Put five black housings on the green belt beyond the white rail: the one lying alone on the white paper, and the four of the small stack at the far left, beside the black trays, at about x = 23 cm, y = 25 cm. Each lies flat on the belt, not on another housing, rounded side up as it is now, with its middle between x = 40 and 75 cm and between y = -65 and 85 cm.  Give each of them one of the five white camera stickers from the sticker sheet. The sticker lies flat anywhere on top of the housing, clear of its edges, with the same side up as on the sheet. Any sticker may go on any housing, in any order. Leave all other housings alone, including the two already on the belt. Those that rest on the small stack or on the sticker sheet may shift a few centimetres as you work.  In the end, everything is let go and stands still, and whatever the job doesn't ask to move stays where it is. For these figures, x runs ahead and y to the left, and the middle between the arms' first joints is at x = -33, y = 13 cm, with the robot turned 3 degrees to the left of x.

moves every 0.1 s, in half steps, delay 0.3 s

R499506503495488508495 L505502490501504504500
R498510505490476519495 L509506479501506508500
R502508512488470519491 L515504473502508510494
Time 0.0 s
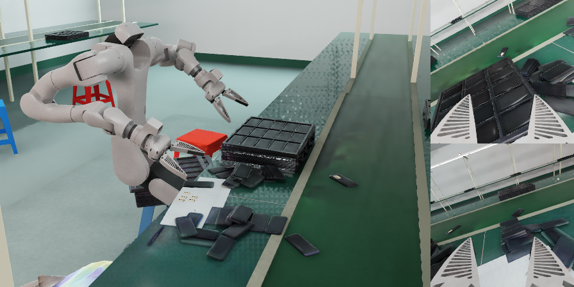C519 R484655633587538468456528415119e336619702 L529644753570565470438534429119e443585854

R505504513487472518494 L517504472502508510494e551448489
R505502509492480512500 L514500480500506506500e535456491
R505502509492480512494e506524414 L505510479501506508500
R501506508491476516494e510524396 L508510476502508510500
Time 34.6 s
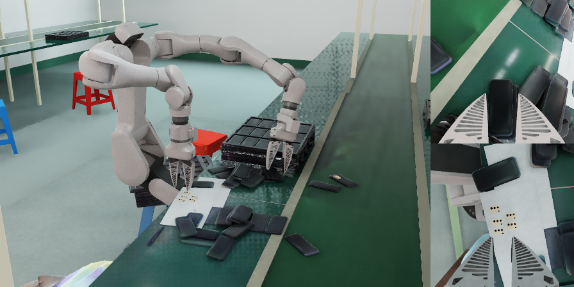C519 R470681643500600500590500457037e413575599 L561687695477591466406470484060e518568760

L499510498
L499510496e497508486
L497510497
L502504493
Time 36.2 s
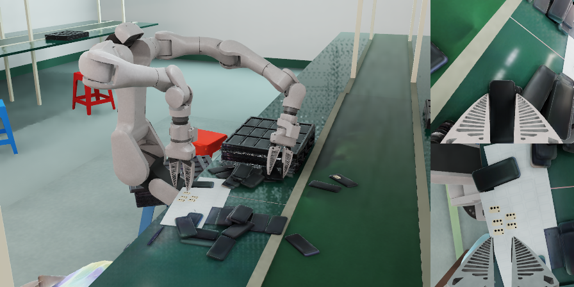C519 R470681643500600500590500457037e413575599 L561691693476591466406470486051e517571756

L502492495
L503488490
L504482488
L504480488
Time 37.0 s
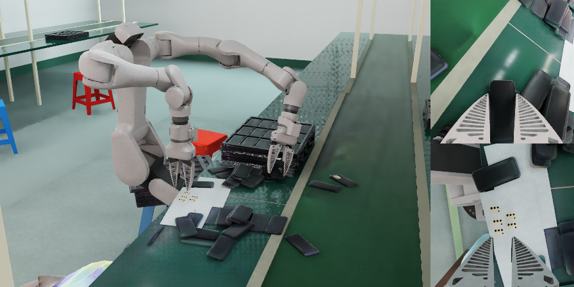C519 R470681643500600500590500457037e413575599 L561688691476591466406470486051e516570753

L503498501
L503498501
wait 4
L508492493499494496500
L516486485498490494500
L518484485495488493500
L519484482495488493500
L514488491498490494500
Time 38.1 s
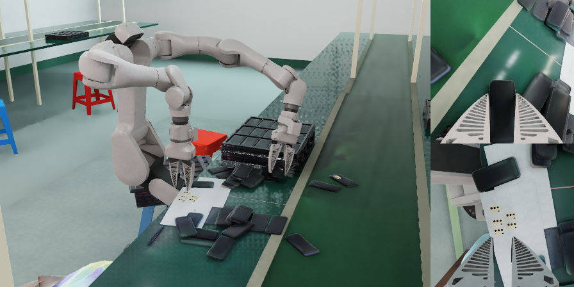C519 R470681643500600500590500457037e413575599 L563687689478591466406471484051e516569754

L515492488498490494500
L518494485498488494500
L522494483495486493500
L521494481495486493500
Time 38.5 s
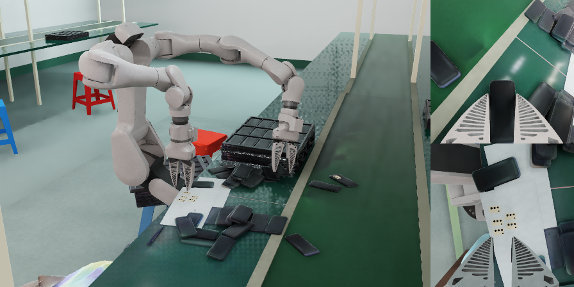C519 R470681643500600500590500457037e413575599 L566684686486591462406476477051e517566759

L518498487497486493500
L518502485498488494500
L518504487498488494500
L520504484497488493500
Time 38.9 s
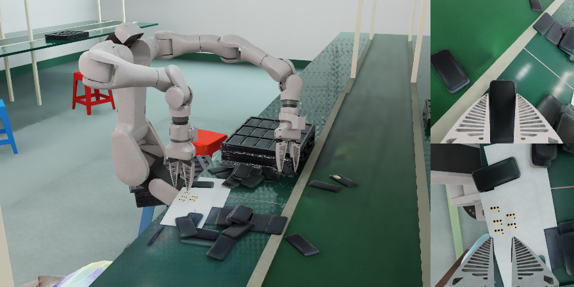C519 R470681643500600500590500457037e413575599 L571682682495591458407480469051e518565762

L517506483496488495500
L518506485496486495500
L514506491499490496500
L510508492499492496500
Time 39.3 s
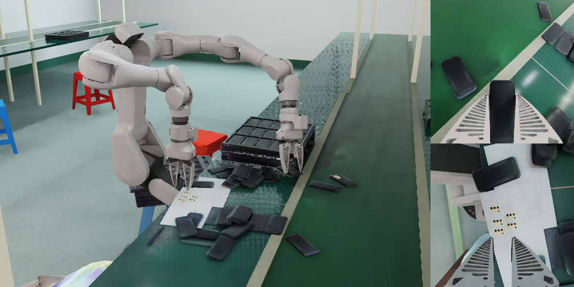C519 R470681643500600500590500457037e413575599 L576681678503590456409484461051e518565764

L516506485498490494500
L518504480495488493500
L520504480495488493500
L521506481495488493500
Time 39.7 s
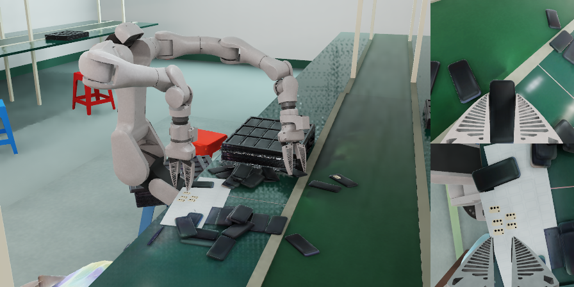C519 R470681643500600500590500457037e413575599 L580682676510589456412487455051e518567765

L511504485497492497500
L510504486497492497500
L519502482497488493500
L519504478495488493500
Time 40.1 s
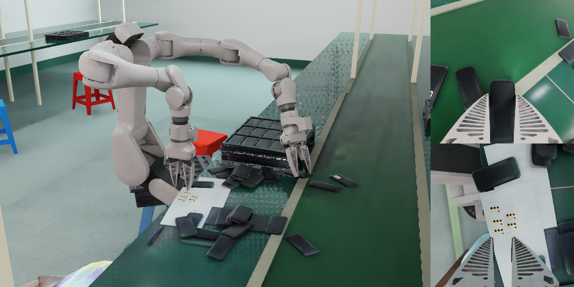C519 R470681643500600500590500457037e413575599 L584682672518587454415490448051e519569766

L518506478495488493500
L519504478495488493500
L509504484497492497500
L511504483497492497500
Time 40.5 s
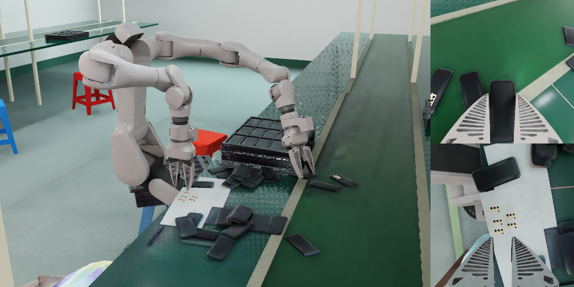C519 R470681643500600500590500457037e413575599 L588682669526585454419493442051e519571765

L519504482497488493500
L521504477495488493500
L517504477495488493500
L519504478495486493500
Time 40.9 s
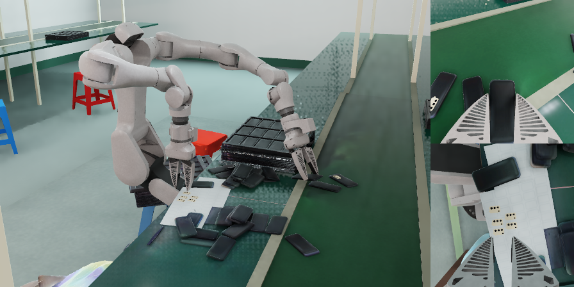C519 R470681643500600500590500457037e413575599 L593681666534583455424496435051e519573764

L509504484497492497500
L511506485497492497500
L519502482496488495500
L519504478495488493500
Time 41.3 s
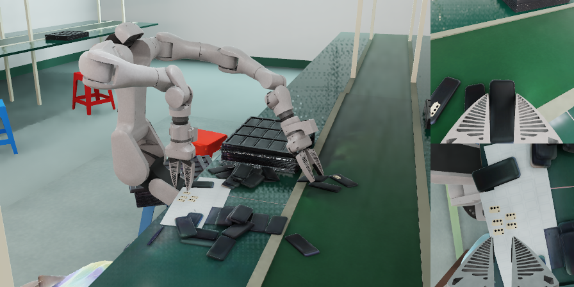C519 R470681643500600500590500457037e413575599 L596681662540580456428498430051e518576762

L519504478495488493500
L516506481498488494500
L514512482499492496500
L514518480
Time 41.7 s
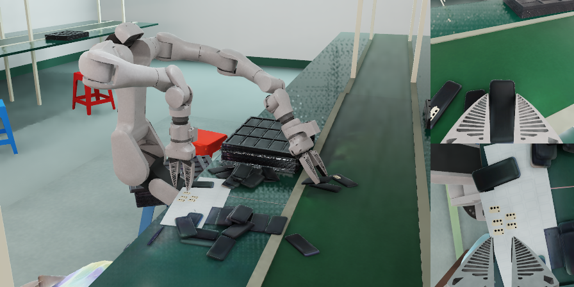C519 R470681643500600500590500457037e413575599 L601681659547577457433499425051e517578758

L511518485
L507520489
L503524492
L500526496
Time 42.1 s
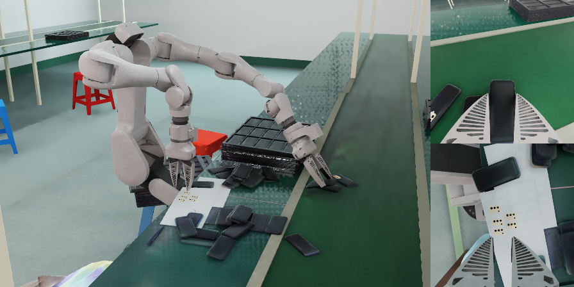C519 R470681643500600500590500457037e413575599 L604683656551576459437500422051e515580752

L499526496
L497526499
L497526499
L496528500
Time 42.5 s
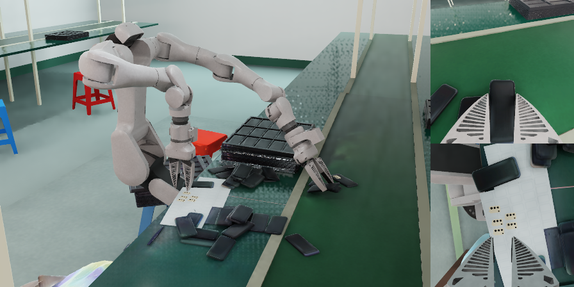C519 R470681643500600500590500457037e413575599 L605687655551576459437500422051e513582747

L496526500
L496520500
L497514499
L497510499
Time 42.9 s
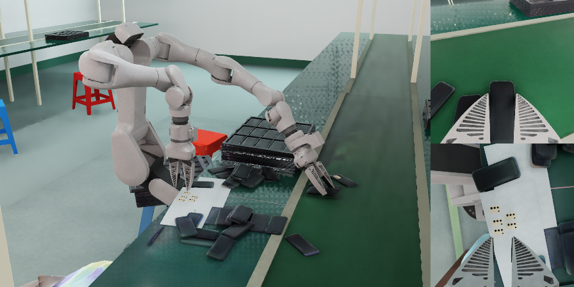C519 R470681643500600500590500457037e413575599 L606691655551576459437500422051e511584744

L497508499498500501514e501506504
L497506499498500501510
L497506499500498500505
hold
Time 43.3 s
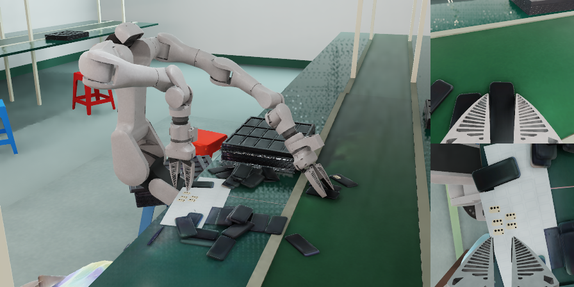C519 R470681643500600500590500457037e413575599 L605693655551576459437500422052e510585743

hold
hold
L499490503
L499476503
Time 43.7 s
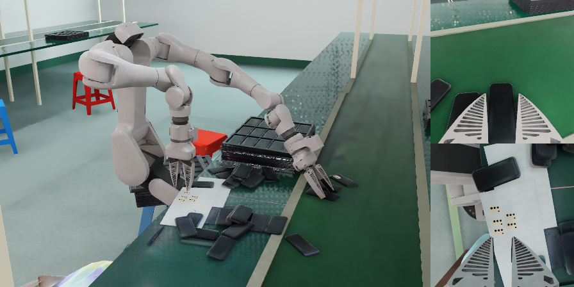C519 R470681643500600500590500457037e413575599 L605693654551576459437500422060e511586743

L501480502
L503478503
L501474502
L500466500
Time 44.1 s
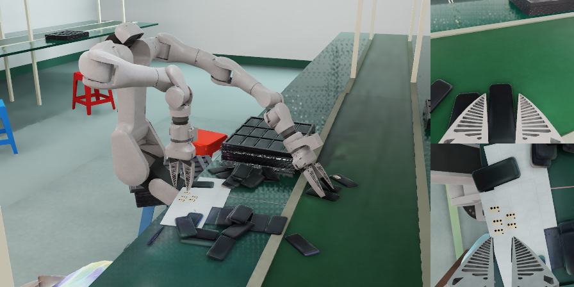C519 R470681643500600500590500457037e413575599 L605691655551575459437500422060e512584746

L501480502
L501492502
hold
hold
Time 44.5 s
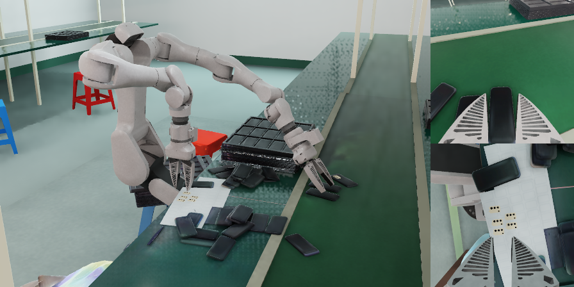C519 R470681643500600500590500457037e413575599 L605687655551576459437500422060e513583748

hold
L497496499500502500500e502498506
L494492496500510500500e505494509
L489490493502518499500e507488512
L481488494504526499500e508480516
L471488496504532500500e510474520
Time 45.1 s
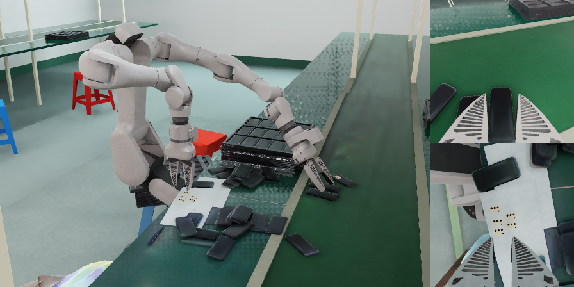C519 R470681643500600500590500457037e413575599 L604686654550576458436499423060e514582749

L462486506507534502500e512470525
L452492520510538505500e511466530
L441498537512540508500e510464533
L434504557513538512500e511462534
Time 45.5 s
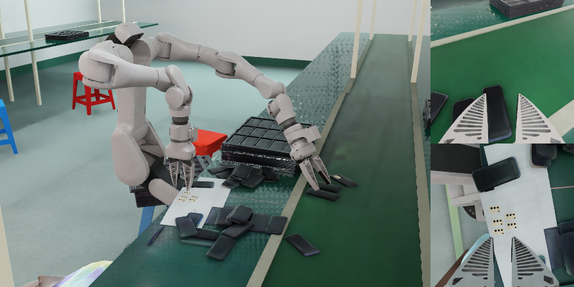C519 R470681643500600500590500457037e413575599 L599684653541577451423501437060e515578753

L429504574516536515500e510462537
L426504588520532518500e507462536
L424508599520528520500e505464537
L426504605519526521500e503466537
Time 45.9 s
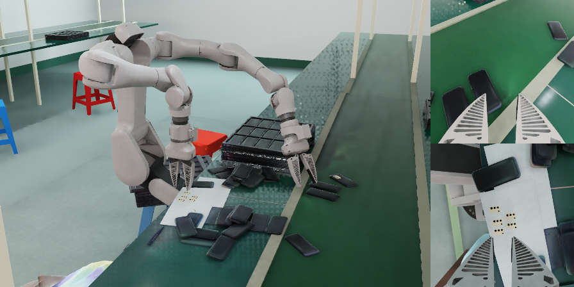C519 R470681643500600500590500457037e413575599 L583686663518585450407498464060e518571760

L431498601516520520500e503468535
L439494594515516518500e501472530
L449492581513512517500e500478523
L463494561509508514500e500486517
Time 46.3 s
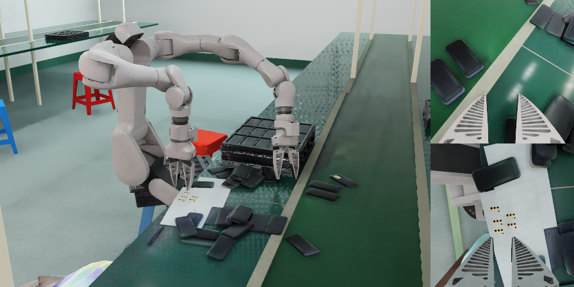C519 R470681643500600500590500457037e413575599 L566688684496592460403487481060e518565766

L480496537507504508500e499492509
L493498515e500496504
L498500505
hold
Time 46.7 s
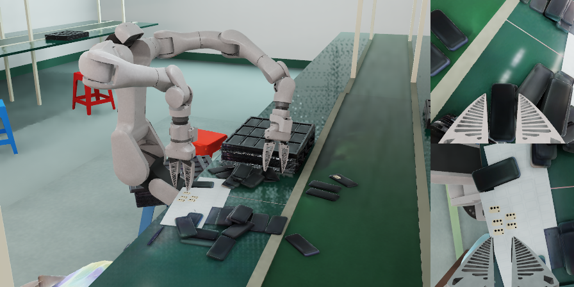C519 R470681643500600500590500457037e413575599 L558687695485593467403480486060e519561770

hold
hold
hold
hold
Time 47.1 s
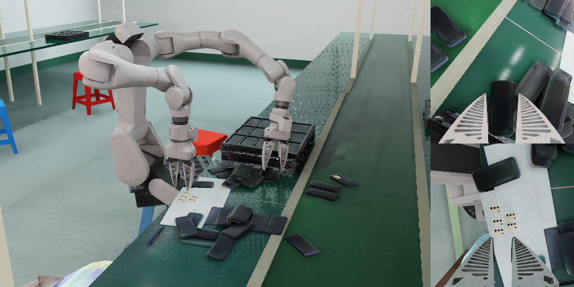C519 R470681643500600500590500457037e413575599 L558687696484594468403479486060e519561770

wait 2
L499508498498502501500
L499514498
L500518496497504499500
L500518496
L501512497
L501510497
L500510496
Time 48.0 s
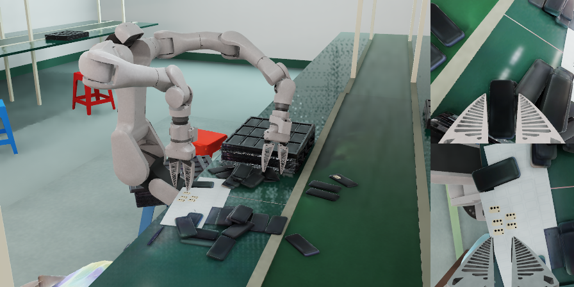C519 R470681643500600500590500457037e413575599 L558689696484593468403479487060e519563770

L499510496
L500508496
L503506497
L503504497
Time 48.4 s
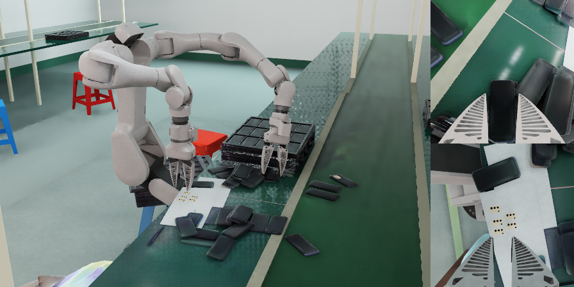C519 R470681643500600500590500457037e413575599 L557692696483593468403478488060e519564769

L501502497500502500495
L501502497500502500495
L500504496500502500492
L499502496500502500492
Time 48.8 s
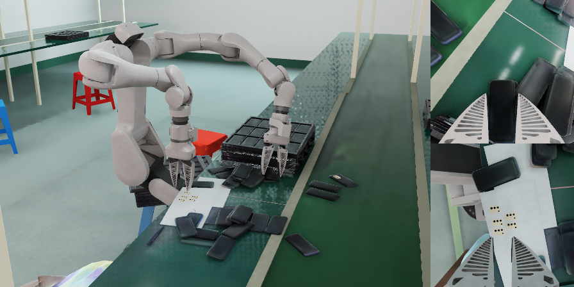C519 R470681643500600500590500457037e413575599 L557692696483593468403478488057e519565769

L497502497500502500492
L497502497500500500492
L497502497500500500495
L497502497500500500495
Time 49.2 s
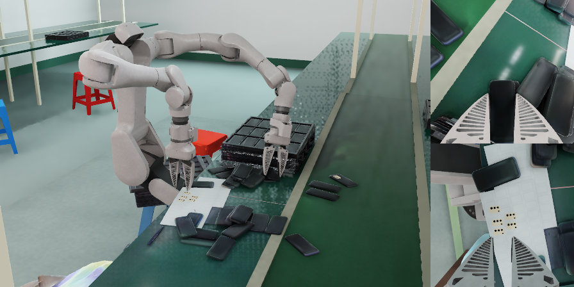C519 R470681643500600500590500457037e413575599 L558692696484593468403479488050e519565768

L496498495498500501506
L498496494
L498492490
L499488485
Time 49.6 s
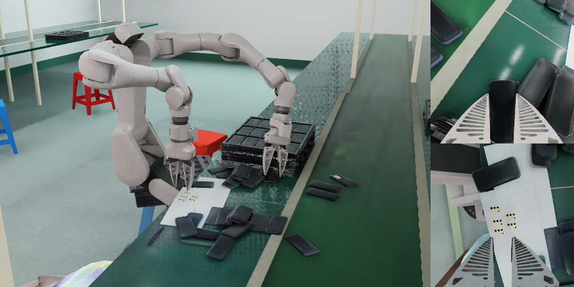C519 R470681643500600500590500457037e413575599 L558692696484593468403479488050e519565768

L503482484
L504476483
L504482488
L502488493
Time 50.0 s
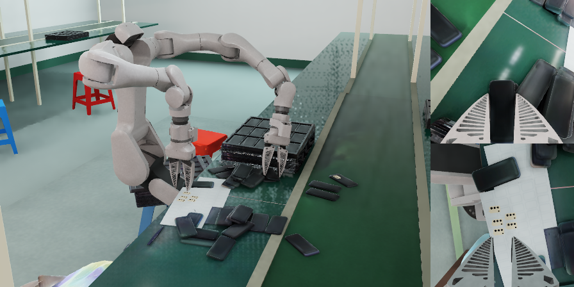C519 R470681643500600500590500457037e413575599 L557691694483593468403479489050e519565768

L501494497
L502494499
L502494499
L501494497
